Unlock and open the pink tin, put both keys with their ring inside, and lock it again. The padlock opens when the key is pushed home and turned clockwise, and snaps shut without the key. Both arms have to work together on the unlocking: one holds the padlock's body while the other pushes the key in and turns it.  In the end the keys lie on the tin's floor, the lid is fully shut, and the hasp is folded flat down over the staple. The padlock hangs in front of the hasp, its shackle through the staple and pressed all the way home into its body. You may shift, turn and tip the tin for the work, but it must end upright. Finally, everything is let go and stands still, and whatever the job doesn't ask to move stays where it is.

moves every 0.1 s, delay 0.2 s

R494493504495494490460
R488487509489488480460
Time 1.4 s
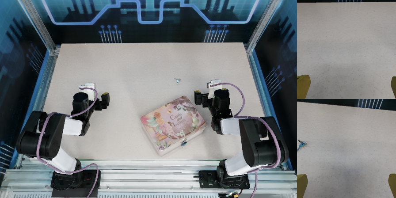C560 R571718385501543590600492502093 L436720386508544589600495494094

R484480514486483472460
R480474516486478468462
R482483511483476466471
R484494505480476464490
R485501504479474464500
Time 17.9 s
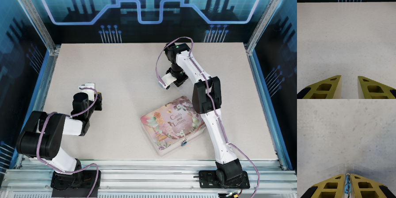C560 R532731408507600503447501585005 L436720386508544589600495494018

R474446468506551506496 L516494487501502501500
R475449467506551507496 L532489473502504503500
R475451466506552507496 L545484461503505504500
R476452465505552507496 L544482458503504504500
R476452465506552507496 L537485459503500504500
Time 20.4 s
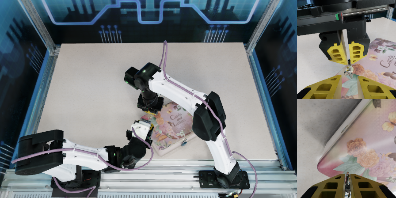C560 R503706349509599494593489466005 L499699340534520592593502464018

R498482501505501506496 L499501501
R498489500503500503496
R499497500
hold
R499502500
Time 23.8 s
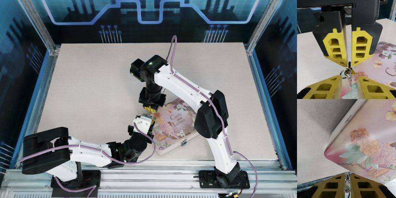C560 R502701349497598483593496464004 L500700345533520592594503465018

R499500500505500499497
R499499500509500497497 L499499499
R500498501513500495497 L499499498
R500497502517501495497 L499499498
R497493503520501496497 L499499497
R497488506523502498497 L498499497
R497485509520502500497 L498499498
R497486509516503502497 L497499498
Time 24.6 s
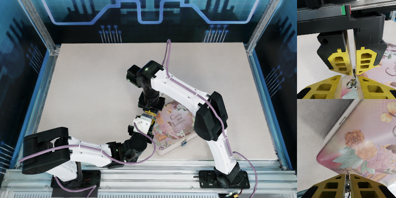C560 R503703347507599492594491466004 L500700345533520592594503465018

R497488510512503503497 L497499498
R497490508510503503497 L497499498
R497490506509502503497 L497499498
R497490505508502503497 L497499498
R497490504507502503497 L497501499
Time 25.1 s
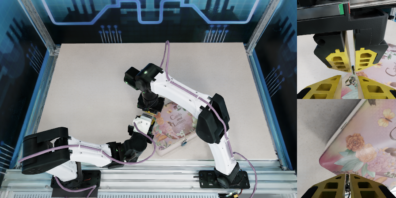C560 R503703348508600499593492465004 L500699344534520592594503465018

R497493503505501503497 L497502500
R498497501503501502497 L497504500
L497504500
R499502500 L498503500
L499503500
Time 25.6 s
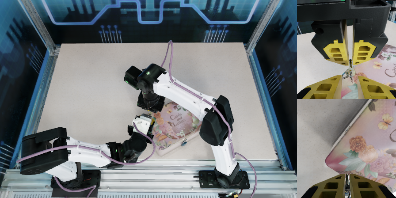C560 R503700349505600506593497463004 L500699344533519592594503466018

L499502500
L499502500
L499502500
hold
hold
hold
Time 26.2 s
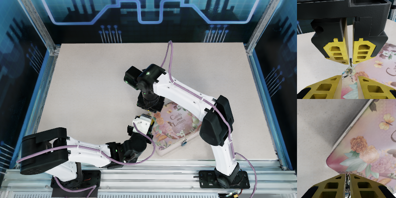C560 R502700349505600506593498462004 L499699344533520592594503466018

hold
L501501503500500500504
L502501506
L503502509
L505502510
L506502509
L509501506
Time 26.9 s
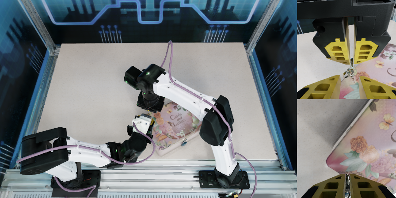C560 R502700349505600506593498462004 L499700345532520593594504467021

L510499504
L510497502
L511496501
L511496499
L511495497
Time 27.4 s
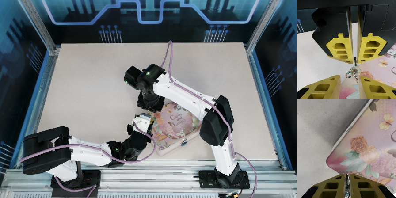C560 R502700349505600506593498462004 L499701346531521593594504467021

L511495497
L511495496
L509495497
L508495500
L507495501
L507495501
L507495501
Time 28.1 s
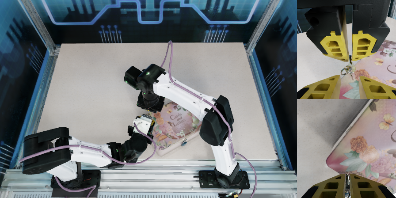C560 R502700349505600506593498462004 L500701344533521592594504466021

L506496501
L504498501
L502500501
hold
hold
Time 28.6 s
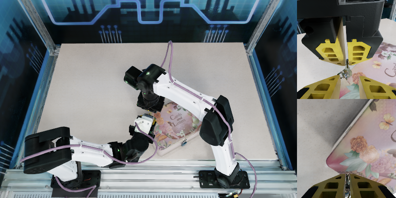C560 R502700349505600506593498462004 L501700345533520592594504466021

hold
L501498500
L501498500
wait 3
L498499500500500499508
L497499500500500499508
L496499501500500500505
L495500503
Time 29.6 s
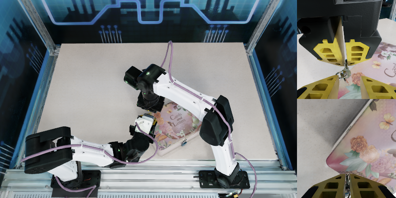C560 R502700349505600506593498462004 L501700345533520592594503466029

L496501505
L498501506
L499502508
L500503509
L502504506
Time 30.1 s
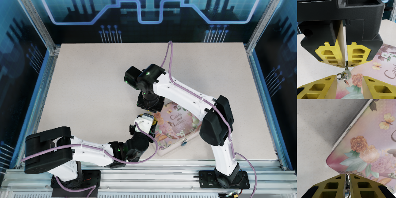C560 R502700349505600506593498462004 L501699346532519593594502467029

L503503504
L503501502
L503500502
L502501502
L502501502
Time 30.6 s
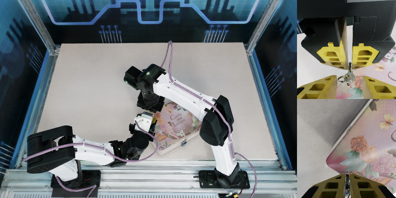C560 R502700349505600506593498462004 L501700347532520593595502467029

L502501502
hold
hold
hold
hold
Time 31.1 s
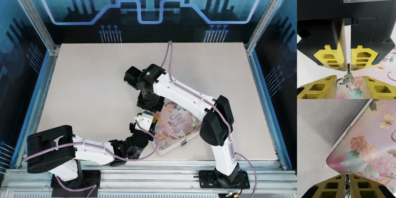C560 R502700349505600506593498462004 L501700347533520592594503465029

hold
L500500499
L500499498
L501499496
L501499495
L500499495
L500499494
L500499493
L501499493
L501499493
L501499493
L501500493
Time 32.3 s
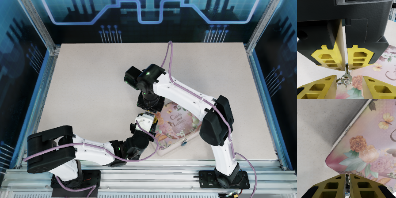C560 R503700349505600505593497462004 L502700346534520592594503465029

L499501495
L497503497
L496503497
L496503497
L496503497
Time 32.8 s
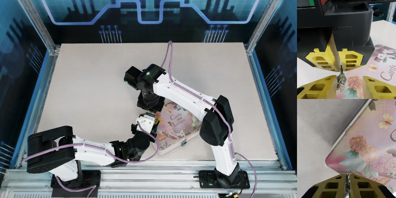C560 R503700349505600505593497462004 L503699345535519592593503464029

L496503498
L497501499
L498500500
hold
hold
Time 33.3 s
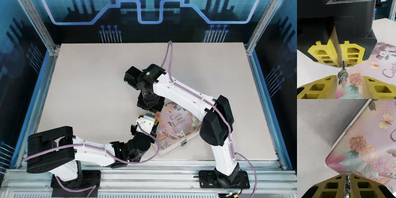C560 R503700349505600505593497462004 L502700345533520592594504466029

hold
L500498500
hold
hold
hold
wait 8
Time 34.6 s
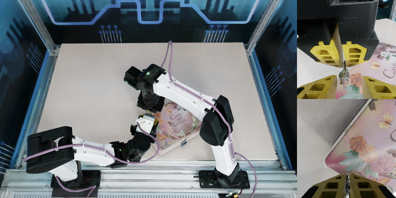C560 R503700349505600505593497462004 L502700345532520592594503466029

L499501501
L497501503
L497501505
L498502506
L499503508
L500503509
L500503507
L501503505
L502504503
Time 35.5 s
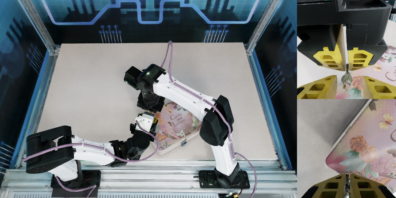C560 R502700349505600506593498462004 L502699347532520593594502467029

L502504502
L501504503
L501504503
L501504502
L501506501
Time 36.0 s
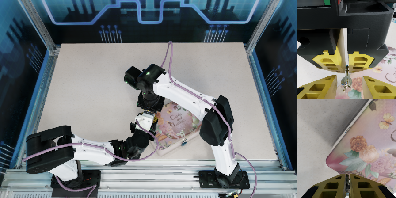C560 R502700349505600506593498462004 L502699347533520592594502466029

L500505500
L499504500
L499502500
L498502500
L499502500
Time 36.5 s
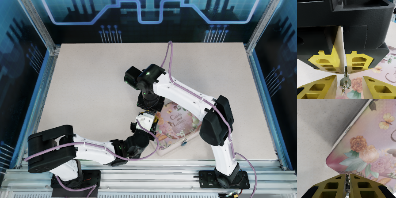C560 R502700349505600506593498462004 L502700348533520592594503465029

L498502500
L499502500
L499502500
L499502500
L499502500
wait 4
L499500500500500500494
L498501501500500500494
L498501502
L499500502
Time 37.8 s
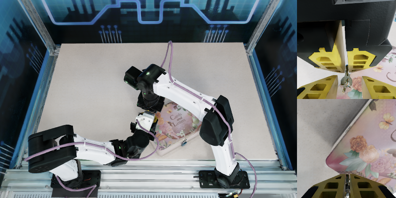C560 R502700349505600506593498463004 L502701348533520592594503466024

hold
hold
hold
hold
L501500500500500499476
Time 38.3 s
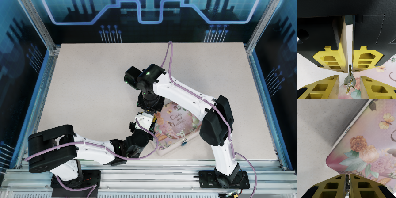C560 R502700349505600506593498463004 L501701348533520592594503466024

L500500500500500500476
L500500500500500500488
L500500500500500500488
L500500500500500500488
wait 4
R500500500500500500514
R500500500500500500511
R500500500500500499508
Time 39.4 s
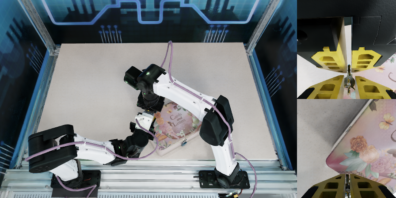C560 R502700349505600506593498463006 L501701348533520592594503465013

hold
hold
hold
hold
hold
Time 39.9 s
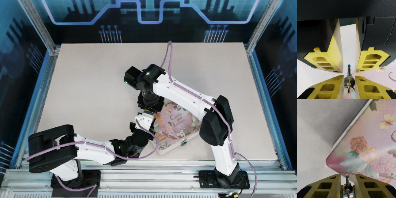C560 R502701349505600505593497463015 L501701348533520592594503465013

R501498500
R501498500
R501498499
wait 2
R502500499
R502500499
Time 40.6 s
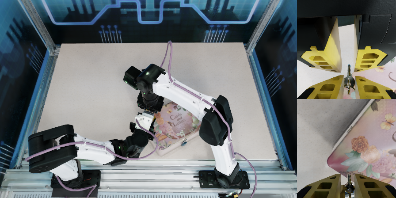C560 R502700349505600506593498463014 L501701348533520592594503465013

R502500499
R502500500
hold
hold
R501500500500500500540 L482503495498499502490
R500500500500500500540 L464506490495498505490
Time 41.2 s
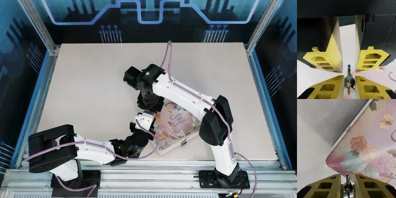C560 R502700349505600506593497463014 L501701348533520592594503465013

R500500500500500501540 L444508496492497507490
R500500500500500500540 L435506506489496508490
R510488487502495501530 L432511514486496509490
R520477475504489502511 L433520512482498511490
R534473460507482503500 L436526508480500510490
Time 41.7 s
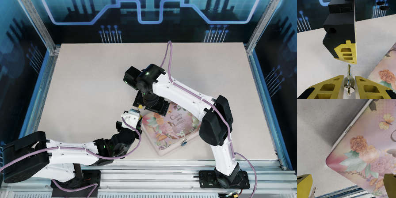C560 R502700348506600506593497463092 L482699351526526593596504472013

R539469454511477507500 L438529506478502509490
R542480456514474508500 L440530504477504507490
R539492462515472509500 L443530502477505504490
R536509468516471508500 L469524495482508503490
R533519472517471508500 L496517490487511501490
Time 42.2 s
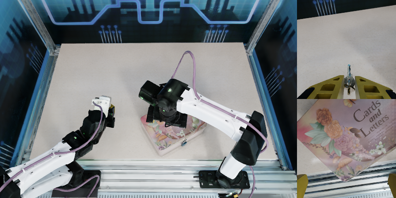C560 R522694328503599514599499488092 L451703360513545588599503483013

R530529479518471508500 L515507488493513500490
R526535485519471508500 L512500493497509499490
R519543493519472508500 L508496496499505499490
R514547498519473508500 L506494497500504499490
R506551506518475508500 L504493499
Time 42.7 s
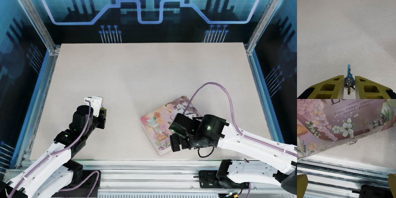C560 R543708315494596527597499524092 L448709358519555581597502476013

R500553512518476508500 L503492500
R490533515515483509500 L502493501
R483511516512489510500 L501496501
R477493516510494511500
R481492513508497510500
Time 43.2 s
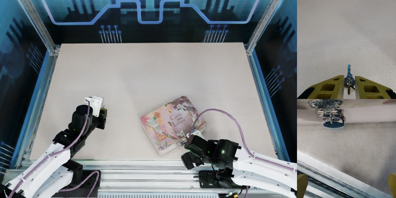C560 R550728314486593535588495547092 L449707358521555581597502474013

R486494511506499508500
R487495509505500507500
R489497508504500506500
R492498506503500505500
R495499504502500504500
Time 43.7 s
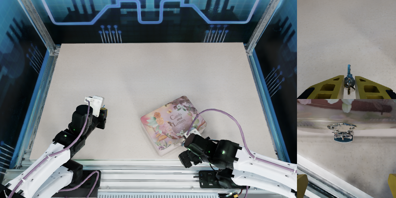C560 R547727316481590539587497550092 L450707358521555581596502474013

R497499502
R498499500
hold
hold
hold
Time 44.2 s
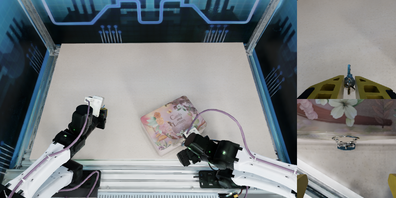C560 R546726318478588541587499549092 L450707358521555581596502474013

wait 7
R497504504
R494507510500501500500
R490509515
R486509517
R483508518502499502500
R480506519503498504500
R476503521506500505500
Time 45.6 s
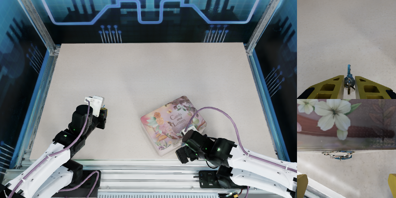C560 R544730322481589541588498547092 L450707358521555581596502474013

R471501523508502507500
R467498525511504508500
R466495528514507509500
R464492531517509511500
R463490534518511512500
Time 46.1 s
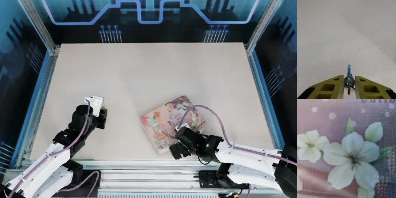C560 R537734327480587545589497546092 L450707358521555581596502474013

R463488536518512512500
R463486537518512512500
R461483539519512513500
R457479541520512514500
R458480541520511514500
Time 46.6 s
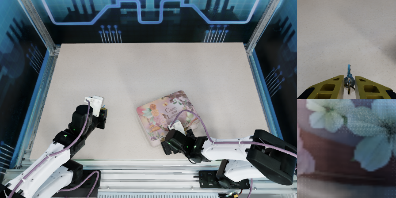C560 R529737335482579559593494537092 L450707358521555581596502474013

R459480540520511513500
R461481540520511513500
R462481539520511512500
R464481539520511511500
R465482539520511511500
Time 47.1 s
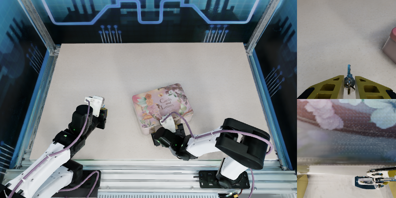C560 R518738346483566573596494527092 L450707358521555581596502474013

R468482537519510510500
R472483533517509509500
R477483529516508508500
R483485522512506506500
R485487520511505505500
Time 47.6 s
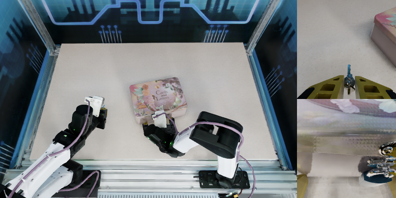C560 R509737356487552584598498517092 L450707358521555581596502474013

R487488518510505504500
R486490518509505503500
R487491517509504503500
R488491517508504503500
R489492516508504502500
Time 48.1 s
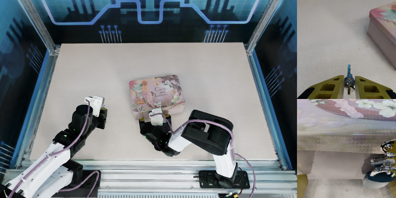C560 R506736360488546588599499514092 L450707358521555581596502474013

R489492515508504502500
R491493513507504502500
R494493511505503502500
R495494509504503502500
R495494509504502502500
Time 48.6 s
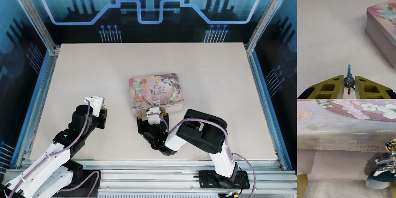C560 R504736362489542590599499512092 L450707358521555581596502474013

R495494509504502502500
R495494509504502502500
R496495508503502501500
R498496505502502501500
R500498503
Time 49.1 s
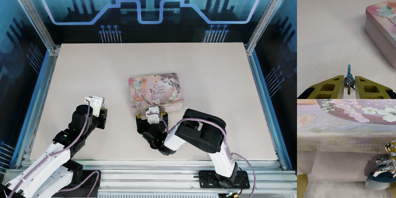C560 R502735363490539591599500511092 L450707358521555581596502474013

hold
R501502500
R501502500
R501502500
hold
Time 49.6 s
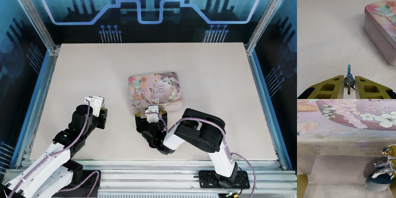C560 R502734364491538592599500510092 L450707358521555581596502474013

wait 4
R507501494
R513501490
R514501489
R517500489503500500500
R514495490507500503500
R513493491509499504500
R509494493507499502500
R508496494506499501500
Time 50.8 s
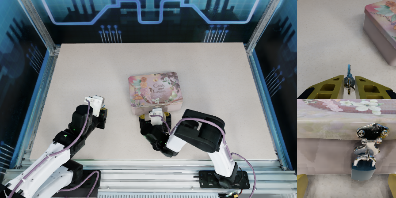C560 R508735362492535593600500508092 L450707358521555581596502474013

R507496493506499501500
R510499492506498500500
R511501491506498500500
R510499491505498500500
R506497493504498501500
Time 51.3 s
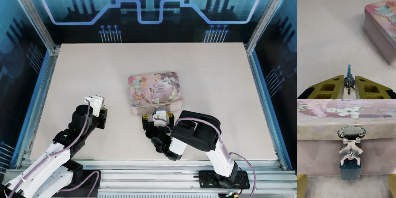C560 R511736362492528596600500508092 L450707358521555581596502474013

R503496493503498500500
R501498494
R502501493
R502502493
R502502492499498498500
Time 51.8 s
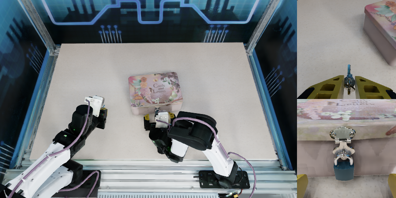C560 R512734362492524597600502507092 L450707358521555581596502474013

R501502493
R499501495
R499500498
hold
hold
